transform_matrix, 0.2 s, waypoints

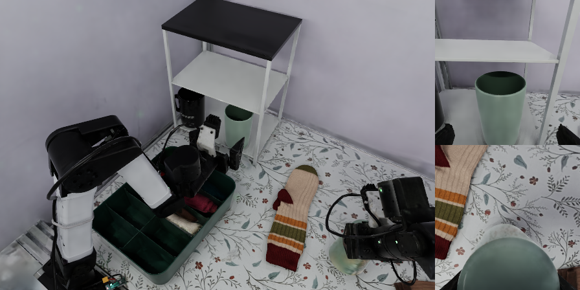R 382 -87 118, 36 25 -90, 55 -84 -1, 72. L 448 308 153, 100 8 3, 8 -100 2, 95. Camera -49 -8 755, 56 38 -73, 56 -83 0
right matrix: 0.756 0.546 0.361 0.382 0.487 -0.837 0.248 -0.087 0.438 -0.012 -0.899 0.118; gripper: 0.072
left matrix: -0.030 0.075 0.997 0.448 0.022 -0.997 0.076 0.308 0.999 0.024 0.028 0.153; gripper: 0.095

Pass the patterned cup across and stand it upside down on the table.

right matrix: 0.732 0.573 0.369 0.378 0.511 -0.819 0.261 -0.082 0.452 -0.002 -0.892 0.098; gripper: 0.031
left matrix: 0.015 0.096 0.995 0.454 -0.005 -0.995 0.096 0.317 1.000 -0.006 -0.014 0.140
